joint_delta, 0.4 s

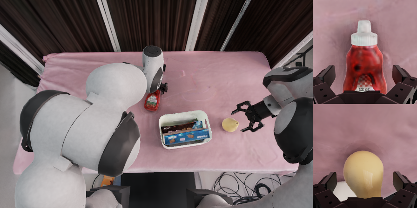R joints -12 26 -19 -123 33 109 -29, 403 -388 65, -23 60 -77, -93 -35 1, 85. L joints -31 32 11 -113 -9 144 -49, 572 38 46, 0 1 -100, -18 -98 0, 85. Camera 140 -3 874, 39 3 -92, 4 -100 -1

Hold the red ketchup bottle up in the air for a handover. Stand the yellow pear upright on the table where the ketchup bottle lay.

R506513516471526544485500 L507534491509490529507460
